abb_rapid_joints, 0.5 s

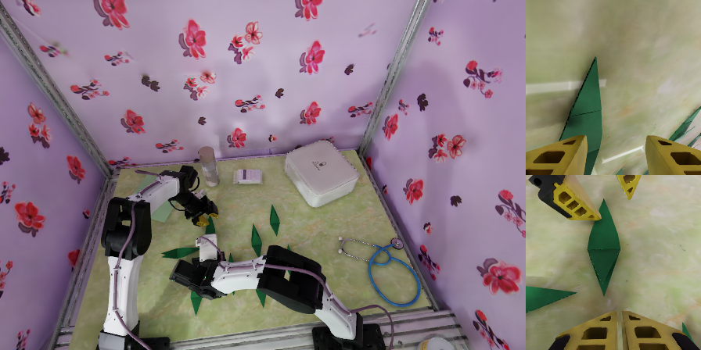R joints 71 124 78 -16 50 54, 276 96 48, 81 5 -58, 6 -100 1, 0. L joints -14 133 103 -59 32 -29, 411 111 32, -12 -51 -85, 29 -84 46, 36. Camera -104 -51 902, 64 -4 -77, -6 -100 0
T_ROB_R: MoveAbsJ [70.7,123.8,78.4,-16.1,49.7,54.4], vmax, fine, tool0;
T_ROB_R: g_MoveTo 0.0;
T_ROB_L: MoveAbsJ [-13.6,132.7,103.3,-59.4,31.9,-28.8], vmax, fine, tool0;
T_ROB_L: g_MoveTo 35.9;

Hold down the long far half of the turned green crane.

T_ROB_R: MoveAbsJ [70.7,124.1,79.2,-16.1,49.5,53.8], vmax, fine, tool0;
T_ROB_R: g_MoveTo 0.2;
T_ROB_L: MoveAbsJ [-13.8,132.9,105.9,-60.5,33.6,-29.3], vmax, fine, tool0;
T_ROB_L: g_MoveTo 34.7;
